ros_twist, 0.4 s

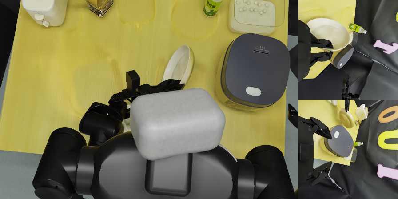R 261 -450 282, 74 30 -60, 38 -92 0, 92. L 294 -59 197, 46 -85 -26, -68 -53 51, 9. Camera 60 37 1268, 16 1 -99, 8 -100 0

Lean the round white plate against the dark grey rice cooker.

right_twist: {linear: {x: 0.000, y: 0.000, z: 0.000}, angular: {x: 0.00, y: 0.00, z: 0.00}}
right_gripper: {position: 0.092}
left_twist: {linear: {x: 0.028, y: -0.187, z: 0.000}, angular: {x: -0.53, y: 0.25, z: 0.22}}
left_gripper: {position: 0.000}
